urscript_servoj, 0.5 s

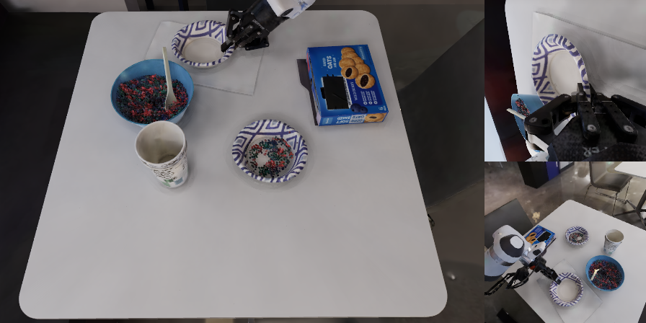R joints 49 55 -52 -139 -38 169 50, 429 -191 26, 0 -72 -69, 5 69 -72, 10. Camera 1069 -230 669, -45 5 -89, 12 99 0
servoj([0.8604, 0.9553, -0.8994, -2.4226, -0.6591, 2.9561, 0.8777])
rq_move(226)

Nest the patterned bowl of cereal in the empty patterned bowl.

servoj([0.8654, 0.9148, -0.9106, -2.4419, -0.6647, 2.9566, 0.8522])
rq_move(205)
